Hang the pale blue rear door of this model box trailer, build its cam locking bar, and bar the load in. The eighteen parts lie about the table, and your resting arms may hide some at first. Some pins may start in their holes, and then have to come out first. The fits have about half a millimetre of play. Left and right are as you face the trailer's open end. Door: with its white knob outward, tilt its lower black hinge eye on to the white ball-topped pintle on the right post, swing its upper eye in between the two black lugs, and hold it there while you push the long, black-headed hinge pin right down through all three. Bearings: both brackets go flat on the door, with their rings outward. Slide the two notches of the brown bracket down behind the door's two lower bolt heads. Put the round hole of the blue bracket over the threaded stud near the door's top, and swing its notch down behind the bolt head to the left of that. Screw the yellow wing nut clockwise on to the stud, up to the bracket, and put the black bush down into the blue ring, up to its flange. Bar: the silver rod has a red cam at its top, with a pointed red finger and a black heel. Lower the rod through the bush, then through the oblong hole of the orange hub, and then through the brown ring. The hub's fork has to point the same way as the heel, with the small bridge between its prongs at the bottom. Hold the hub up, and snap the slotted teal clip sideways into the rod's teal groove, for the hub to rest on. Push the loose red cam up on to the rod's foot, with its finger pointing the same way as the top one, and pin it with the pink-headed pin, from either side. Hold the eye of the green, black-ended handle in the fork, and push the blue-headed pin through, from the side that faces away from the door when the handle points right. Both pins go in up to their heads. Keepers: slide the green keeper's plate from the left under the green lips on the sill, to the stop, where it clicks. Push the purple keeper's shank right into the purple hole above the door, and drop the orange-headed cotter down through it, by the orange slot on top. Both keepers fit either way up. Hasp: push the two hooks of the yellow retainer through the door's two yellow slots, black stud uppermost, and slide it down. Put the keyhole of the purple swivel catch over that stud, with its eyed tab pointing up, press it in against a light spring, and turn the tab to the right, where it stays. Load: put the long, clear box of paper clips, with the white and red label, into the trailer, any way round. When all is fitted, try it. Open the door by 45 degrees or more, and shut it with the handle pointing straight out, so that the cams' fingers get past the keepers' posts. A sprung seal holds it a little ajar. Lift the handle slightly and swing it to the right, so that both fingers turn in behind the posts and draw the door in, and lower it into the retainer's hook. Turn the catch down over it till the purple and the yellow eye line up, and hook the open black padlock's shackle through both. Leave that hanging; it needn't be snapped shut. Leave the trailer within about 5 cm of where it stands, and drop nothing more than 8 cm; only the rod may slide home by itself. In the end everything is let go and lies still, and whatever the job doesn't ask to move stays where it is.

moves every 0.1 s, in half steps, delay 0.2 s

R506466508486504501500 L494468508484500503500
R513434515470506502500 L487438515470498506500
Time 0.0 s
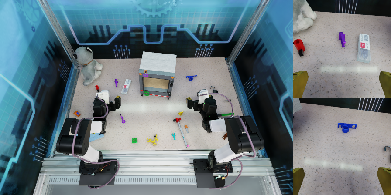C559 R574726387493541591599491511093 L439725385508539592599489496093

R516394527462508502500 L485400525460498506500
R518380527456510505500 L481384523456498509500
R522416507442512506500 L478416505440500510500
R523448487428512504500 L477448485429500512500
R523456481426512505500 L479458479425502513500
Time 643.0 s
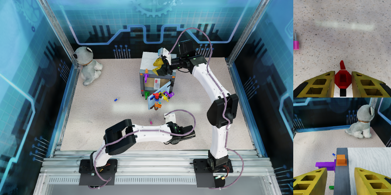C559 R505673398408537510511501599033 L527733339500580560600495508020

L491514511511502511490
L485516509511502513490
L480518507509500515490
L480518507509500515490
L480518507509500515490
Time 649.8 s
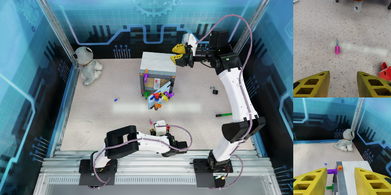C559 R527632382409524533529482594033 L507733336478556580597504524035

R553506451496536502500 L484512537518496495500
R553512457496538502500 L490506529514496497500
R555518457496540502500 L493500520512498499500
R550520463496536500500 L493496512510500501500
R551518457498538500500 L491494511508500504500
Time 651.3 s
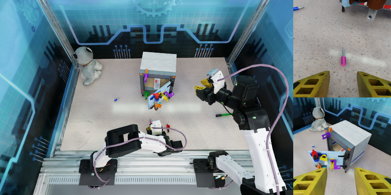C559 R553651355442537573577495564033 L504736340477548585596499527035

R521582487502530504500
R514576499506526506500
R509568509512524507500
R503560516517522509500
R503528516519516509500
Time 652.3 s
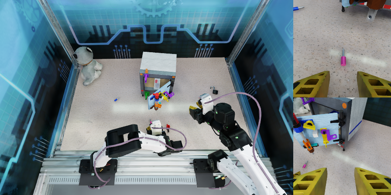C559 R554689349458546578587498548033 L504736340477548585596499527035

R495522520523514515500
R493542518521514513500
R495532514519512513500
R495514516521512513500
R497502518523512515500
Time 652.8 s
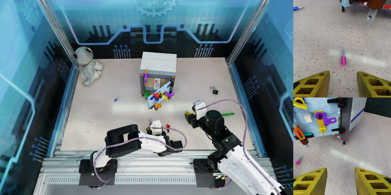C559 R552702350460546579589498546033 L504736340477548585596499527035

R495506516521510513500
R497506512519510513500
R497502512517508513500
R499500510517508511500
R501500510515508511500
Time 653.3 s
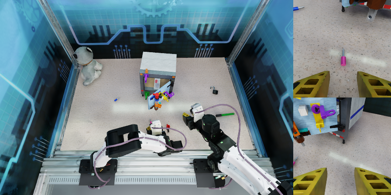C559 R551708351461542582590498543033 L504736340477548585596499527035

R498500508515508509500
R498500508513508509500
R498502506513506509500
R502496506513506509500
R502492506513506509500
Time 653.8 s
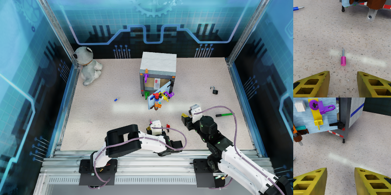C559 R550711352462540583591498542033 L504736340477548585596499527035

R502486506513506509500
R502488504513506509500
R502490504512506507500
R502490502510504507500
R502488502508504507500
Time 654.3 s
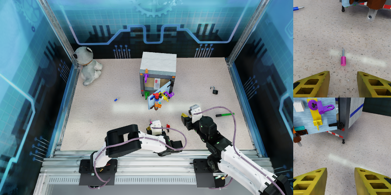C559 R550711353463539584591499541033 L504736340477548585596499527035

R502484504508504507500
R500488504506502506500
R500492500
R500496500
hold
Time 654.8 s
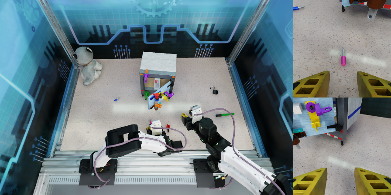C559 R550711353464536586592500539033 L504736340477548585596499527035

hold
R500506498
R500504498
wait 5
L497512514
R498504498 L495524524
R498504498 L494530530
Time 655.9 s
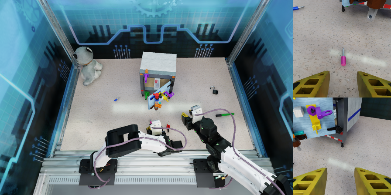C559 R550710353463534587592500539033 L504736340477548585596499526035

L498528532
L502526528
L503524524
L501524520
L503520514
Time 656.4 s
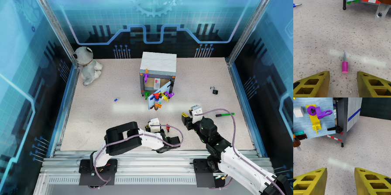C559 R550710353463534587592500539033 L503740345477548585596497527035

L501520514
L499522516
L495524518
L493524516
L497522510
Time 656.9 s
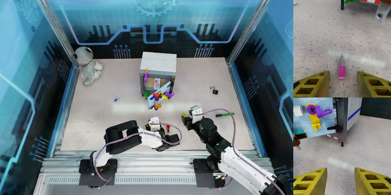C559 R550711353463535586592500539033 L503741348479548585596496527035

L498520506
L500518504
L498518504
L496518502
L496518502
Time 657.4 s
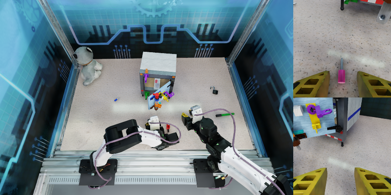C559 R550711353463535586592500539033 L503741349479548585596496526035

L496518502
L496516502
L498510502
hold
hold
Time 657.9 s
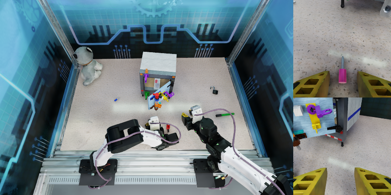C559 R550711353463535586592500539033 L502743349478548585596498526035

hold
L500498500502500500465
L500498500502500500465
L500498500502500500487
L500498500502500500492
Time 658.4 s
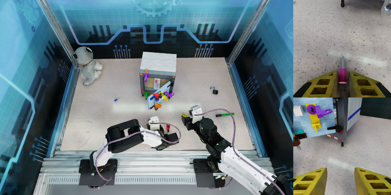C559 R550711353463535586592500539033 L502744349478548585596498526011

L500498500502500500492
L500500500502500500492
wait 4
L498470498500504498492
L498442498500506496492
L500436498499516484492
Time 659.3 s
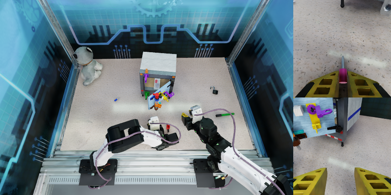C559 R550711353463535586592500539033 L502744350478548585596498526009

L508432500498524470492
R485514481500506500500 L514444501496530462492
R471528460500514500500 L528458504496530460492
R467542446498522500500 L538464506495530458492
R485546451500538502500 L544464505497532458492
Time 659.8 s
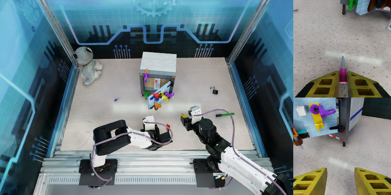C559 R547711350461535585591500542033 L497738348488549586598494517009

R502544462502550504500 L544460505497532456492
R504538466506554506500 L544454505499532454492
R504528468511556511500 L546450505499534452492
R496514468513556517500 L546448503499534452492
R486500469515552521500 L548446503501534452492
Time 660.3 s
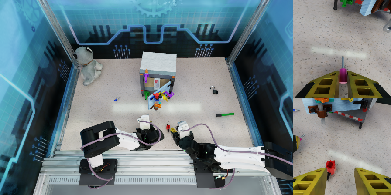C559 R536727334470543585593492536033 L496738348509553585598479503009

R486502469515548521500 L550444503501536452492
R498512472515544513500 L550444501503536454492
R509516479516538507500 L550442501503534456492
R517510485516532503500 L550440501505532458492
R526496496516522499500 L550438501506526464492
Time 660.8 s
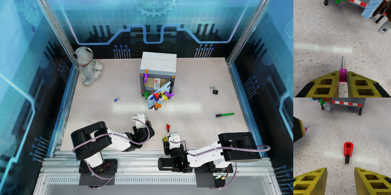C559 R526733324485541590599500516033 L496737348528553580593464492009

R527490514516516497500 L546438499506526464492
R528488528518510493500 L544436499506526462492
R522492533517506489500 L538438500506526464492
R520496533517504487500 L538440500508524463492
R522500533515504485500 L542436497510524463492
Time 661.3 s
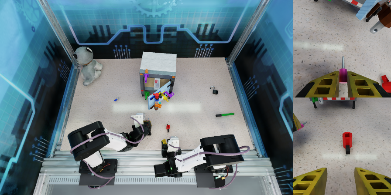C559 R526735323491540591600507507033 L497737348539552576588455485009

R520502531515502483500 L542436497510524465492
R520500525515502483500 L540430498509532457492
R521498519515500483500 L538426498509540449492
R523494515515500483500 L538428498509536455492
R525494515515502483500 L548426493512530461492
